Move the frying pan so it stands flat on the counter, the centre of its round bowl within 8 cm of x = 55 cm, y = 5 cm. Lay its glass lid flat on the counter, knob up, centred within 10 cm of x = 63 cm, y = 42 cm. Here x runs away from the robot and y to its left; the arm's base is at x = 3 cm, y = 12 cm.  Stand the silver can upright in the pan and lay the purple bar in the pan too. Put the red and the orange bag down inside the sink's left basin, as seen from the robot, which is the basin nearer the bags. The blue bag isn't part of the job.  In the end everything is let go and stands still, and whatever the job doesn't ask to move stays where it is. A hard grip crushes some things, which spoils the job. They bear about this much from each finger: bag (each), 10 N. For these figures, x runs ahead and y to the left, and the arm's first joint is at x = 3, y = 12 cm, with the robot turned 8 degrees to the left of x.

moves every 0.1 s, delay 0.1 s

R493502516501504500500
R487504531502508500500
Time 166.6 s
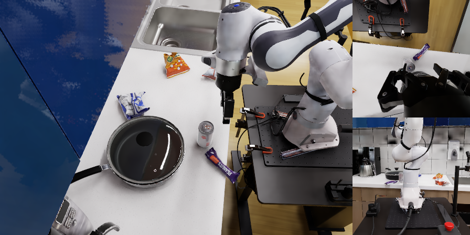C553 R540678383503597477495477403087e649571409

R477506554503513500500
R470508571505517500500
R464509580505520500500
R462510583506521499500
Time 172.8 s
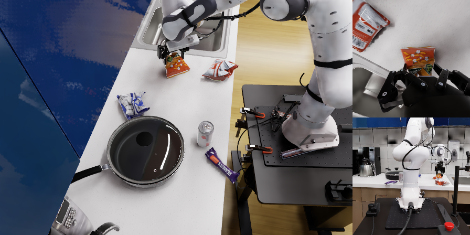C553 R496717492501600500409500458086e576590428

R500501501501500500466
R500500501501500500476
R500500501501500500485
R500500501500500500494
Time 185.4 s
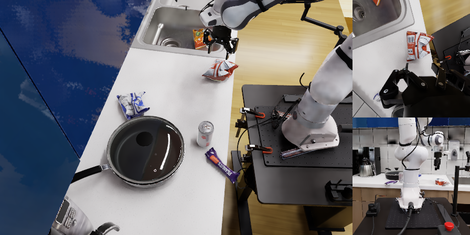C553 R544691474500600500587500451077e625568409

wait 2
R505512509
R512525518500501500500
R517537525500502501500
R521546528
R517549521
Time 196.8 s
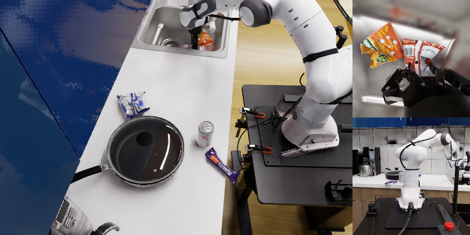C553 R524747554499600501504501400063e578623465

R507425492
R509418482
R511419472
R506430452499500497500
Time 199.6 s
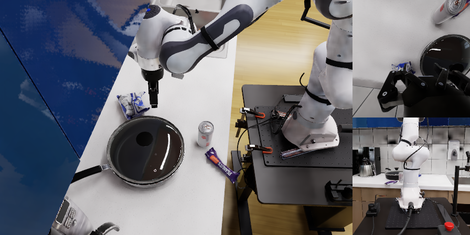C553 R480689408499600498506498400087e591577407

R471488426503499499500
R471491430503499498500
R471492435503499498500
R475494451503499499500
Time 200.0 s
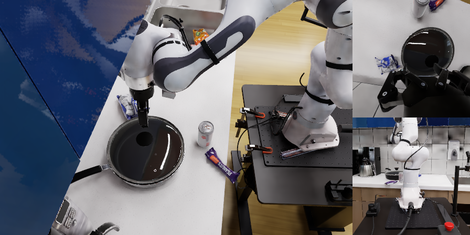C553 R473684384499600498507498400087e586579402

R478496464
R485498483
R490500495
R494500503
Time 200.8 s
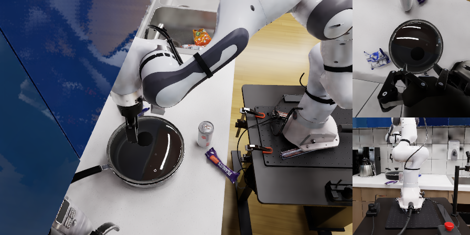C553 R467682371499600499508499400087e580584398

R499501503
hold
hold
hold
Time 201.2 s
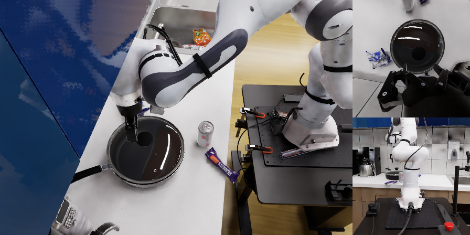C553 R467682372500600501508501400087e580584398

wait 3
R510510500
R519521499
R521532499
R519538498
R514534498
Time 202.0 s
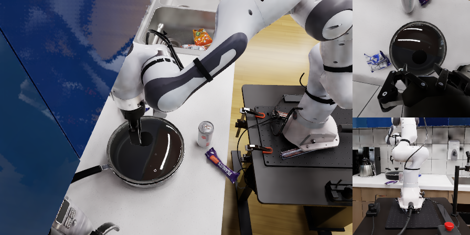C553 R470688372502600501508501400087e580584397

R509528498
R504522498
R502518498
R501513498
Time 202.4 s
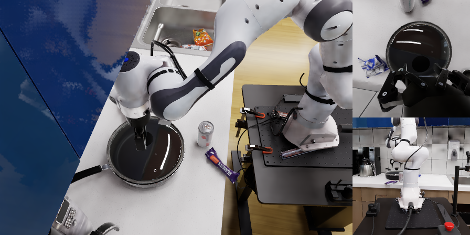C553 R472696372502600501508501400087e579585397

R501508498
R501504498
R501502498
R501502498499500502460
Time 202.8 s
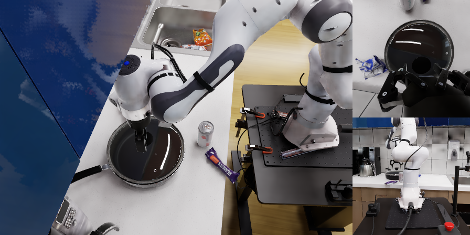C553 R472698372502600501508501400087e578585397

R502501499499500502460
R503500499500500501460
R503499499500500501460
R503497500500500500460
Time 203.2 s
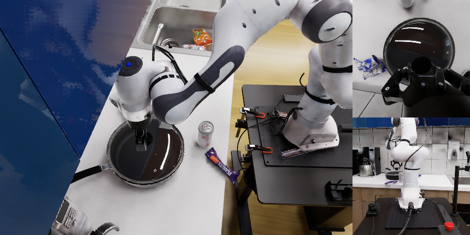C553 R472700372500600501508501400062e578585397

R503497501500500500460
R503497501500500500460
R503497501500500500460
R502497501
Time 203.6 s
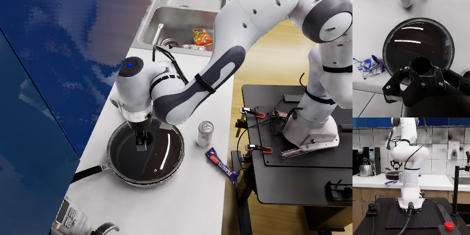C553 R472700372500600501508501400058e578585397

R502497501
R501497501
R500497501
R500497501
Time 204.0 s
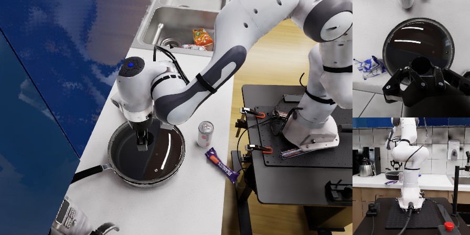C553 R473700372500600501508501400058e579585397

R499497501
R499497501
R499497501
R499497501
R499497500
R499497500
R499498500
hold
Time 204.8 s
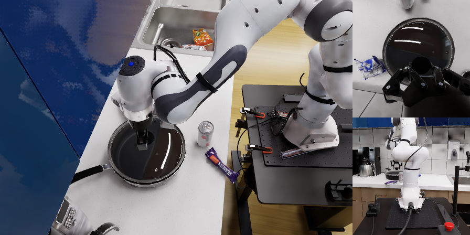C553 R473699372500600501508501400058e579585397

hold
hold
R500485498
R500469497
R504455482500498500490
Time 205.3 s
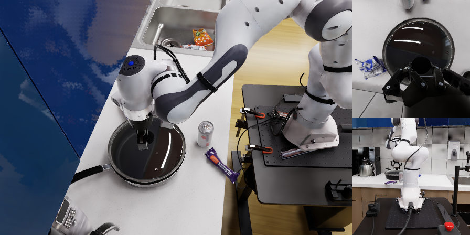C553 R473698372500600501508501400058e580584397

R508446466499496500490
R516461443499493500490
R522479426499492500490
R525497416499491500490
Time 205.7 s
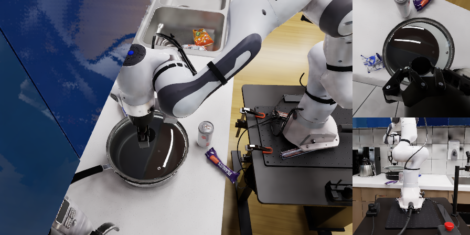C553 R476684363500600501513501401058e585581396

R526508414499490499490
R525513417500490499490
R522514420500490500490
R519514421501491500490
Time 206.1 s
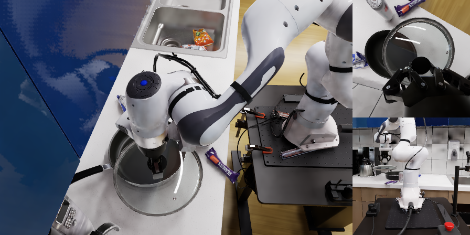C553 R487684338501600500524500403058e588581390

R515513420501491501490
R512515418500490501490
R512518417500490501490
R506536434500493501490
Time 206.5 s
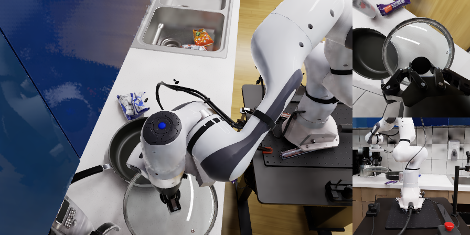C553 R496686314501600500534500406058e587583383

R500552450500495501490
R492560471
R486561484
R484550491
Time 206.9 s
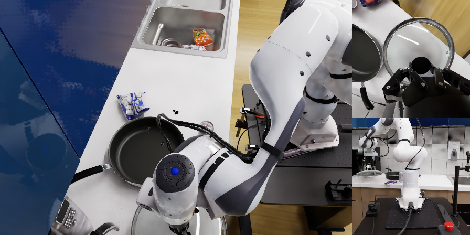C553 R501698301501600502540501409058e583588376

R485539492
R486527493
R487519492
R488512492
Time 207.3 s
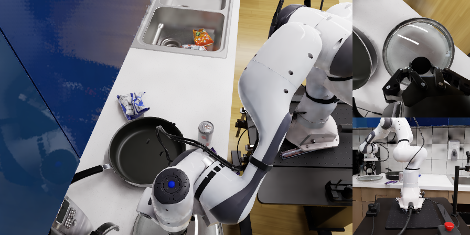C553 R500709301502600502541501409058e579593374

R489508493
R489506493499501502529
R489506493499501502529
R489506493499501502529
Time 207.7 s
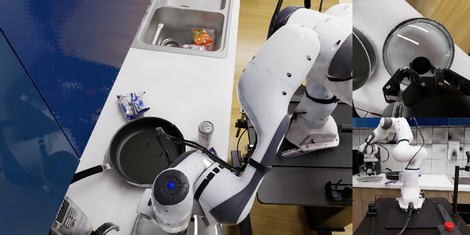C553 R500710301501600501541501409061e578594374

R491508495499501502522
R496513497500501500513
R498514497500501500505
R499512497
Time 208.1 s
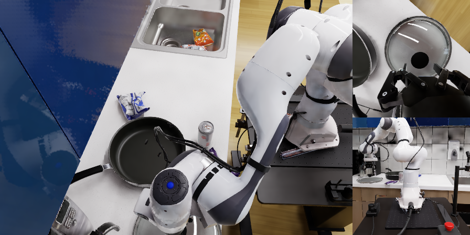C553 R497710300500600501540501408087e578594373

R499507497
R500502498
R500498498
R500496500
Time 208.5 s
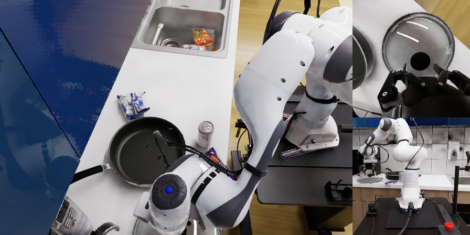C553 R497713299500600501539501408087e576596372

R501497501
R501498502
R502499503
R502499503
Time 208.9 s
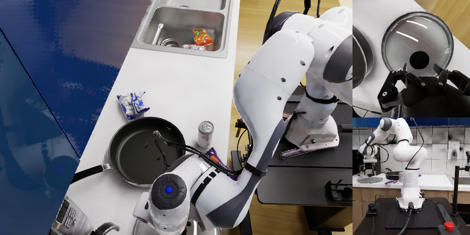C553 R497712298499600500539501408087e576596373

R502499502
R503499502
R503499502
R503499502
R502499502
R502499503
R502499503
R502499502
R502499502
R501499502
R501499501
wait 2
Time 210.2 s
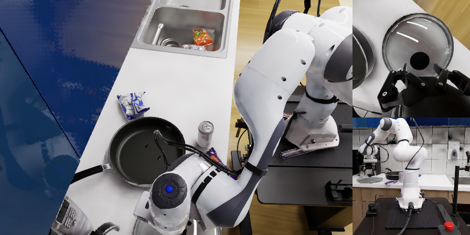C553 R497712299500600501539501408087e576596373

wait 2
R500482504
R499464507
R499452527503495501500
R499448546505491503500
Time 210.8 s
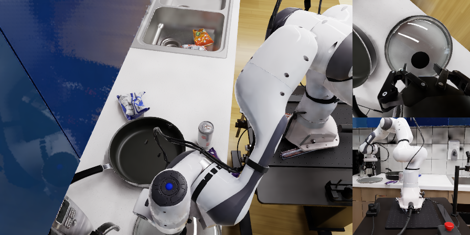C553 R497708300499600502539502408087e578593374

R500465568508485504463
R501484584510482505463
R503500590511481506465
R503509588510481506475
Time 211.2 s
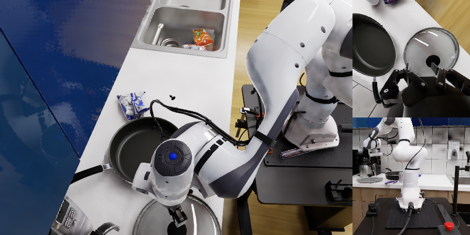C553 R495697319495599510549511413070e585585381

R503509571507483506484
R503507555505486506493
R502502531502489505500
R500499513500492503500
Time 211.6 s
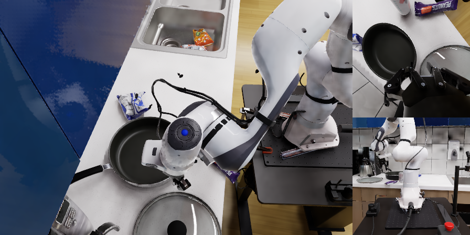C553 R496700342489597519559522422049e590579388

R498497501498494502500
R496497496498496502500
R494498495498496502500
R494499495498496502500
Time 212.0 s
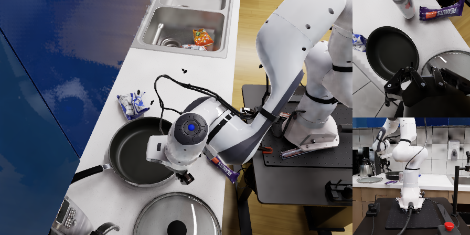C553 R497699345487597520561523424049e593578389

R494499496498497501500
R496500498
R498500498
R500500498
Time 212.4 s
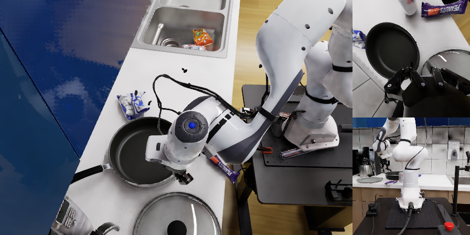C553 R496699344485597518563523426049e593578389

R501501497
R501501498
R501501498
hold
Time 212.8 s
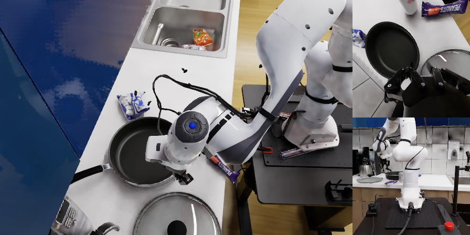C553 R496699344485597518563523426049e593578389

hold
hold
hold
R499516503
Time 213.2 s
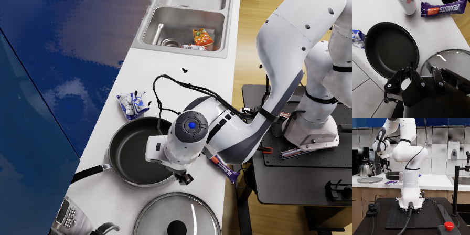C553 R496699344486597518563523425049e593578389

R499532506
R497544507
R495551508
R493545507
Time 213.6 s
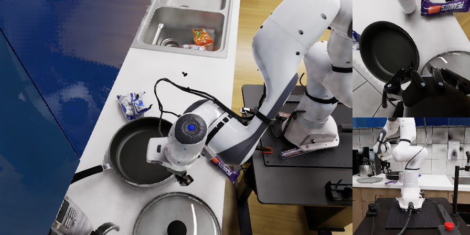C553 R496706345487598517563521425049e590579388

R492538505
R492528503
R492522502501501502500
R493514501501502503500
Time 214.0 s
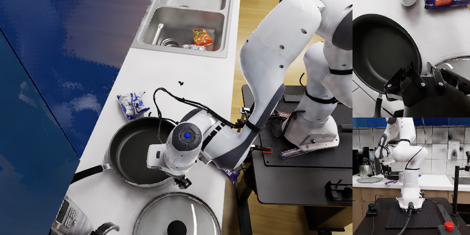C553 R496717347487598516564521426049e585583387

R494508500501502503500
R495505499502502502460
R496503498502502502460
R496502498502502502460
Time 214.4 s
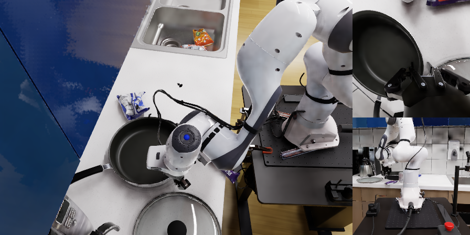C553 R495719348487598516564521426043e583584386

R495502499502502502462
R495503500501502501472
R496502500501501501481
R497502500500501500490
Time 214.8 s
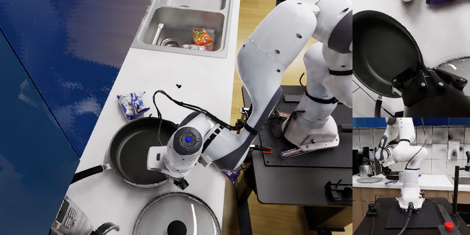C553 R495719348485597517563523426009e583584386

R499502499500500500492
R499502499500500500492
R499502499500500500492
R499502499
R499502499
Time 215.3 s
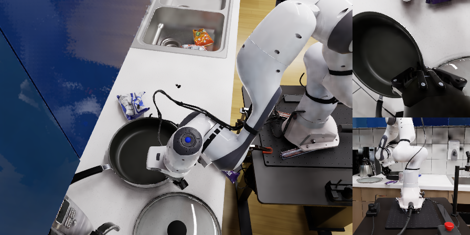C553 R494719348485597518562523425008e583584386

R499502499
R500502499
R500502499
R501502500
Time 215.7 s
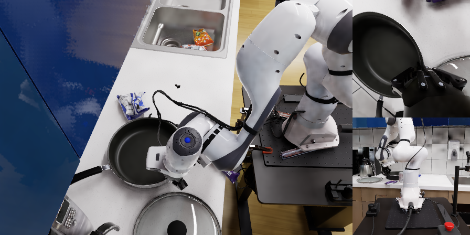C553 R494719348485597518562523425008e583585386

R501502500
R501502500
R501502500
R501502500
R502502500
R502502500
R502488500
R502473500
R502453500
R502433500
R504417509
R504406520500501501492
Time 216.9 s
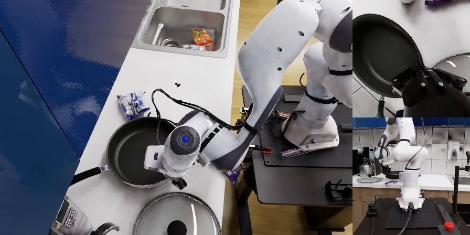C553 R494715347487597518562523425008e585583387

R508412541500509501492
R513424558500516501492
R518441571499521501492
R521455579499523501492
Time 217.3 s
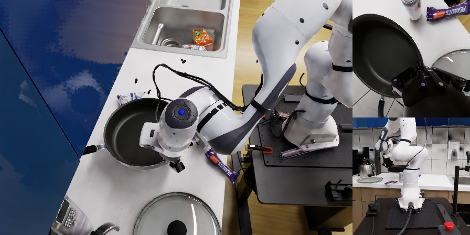C553 R493697356489597520555523419008e593577392

R524463581499525502492
R525465579499526502492
R526464576499526502492
R525463574499525502492
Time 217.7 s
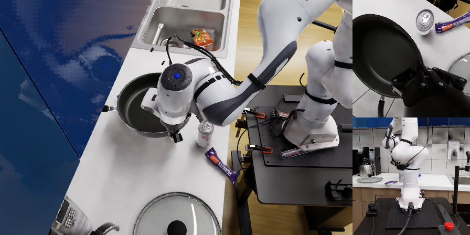C553 R496692379494597523534523409008e600573398

R525463573499525503492
R525463572499526503492
R524475569499527503492
R524487565499527503492
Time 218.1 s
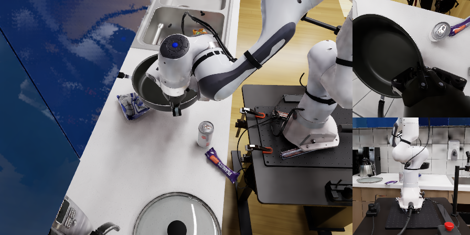C553 R499688402500597524510524403008e605571403

R521510548499519502492
R517529532499512502492
R510542514499505503492
R504550504500502504492
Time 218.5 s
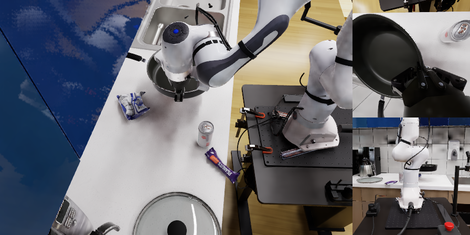C553 R505694418505597523492523403008e605571406

R500545500500501503492
R498537501501501503492
R497525503501501503492
R496515504501501504492
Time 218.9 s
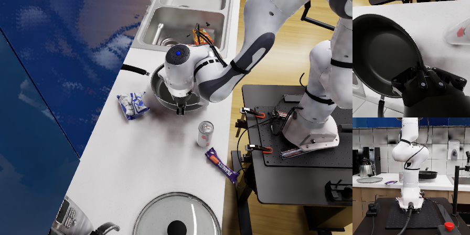C553 R506712417506597522491523403008e596575405

R496506505501501504492
R496501505501501504492
R498497505500501503492
R499499504
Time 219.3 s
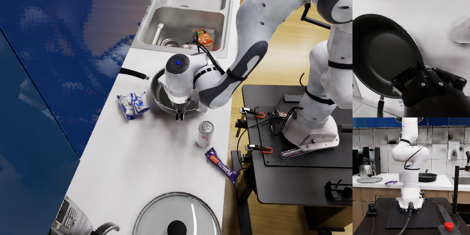C553 R505719417505597523491523403008e591577405

R500500504
R501501504
R501501504
R501500504
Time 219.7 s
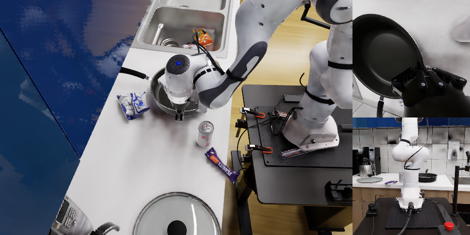C553 R505719417504597523490523403008e590577405

R502499504500500501537
R502499504500500501537
R502499503500500501536
R501497503500500502527
